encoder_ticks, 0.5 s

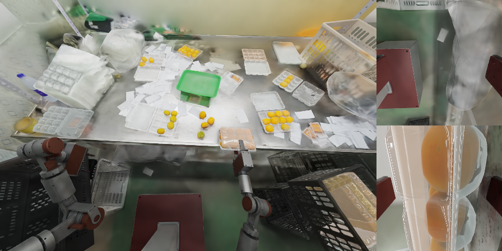R joints 91 -85 -70 -104 26 32 69, 551 -478 56, 96 -14 -24, -23 4 -97, 84. L joints -120 -107 84 -103 22 130 -78, 478 414 16, 2 -2 -100, 100 -2 2, 84. Camera 333 -175 764, 46 -1 -89, -2 -100 0
3086,1077,1254,869,2340,2414,2832,84,683,828,3006,874,2296,3524,1165,84

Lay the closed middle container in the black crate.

3086,1077,1254,869,2340,2415,2831,14,684,830,3004,873,2296,3524,1166,84
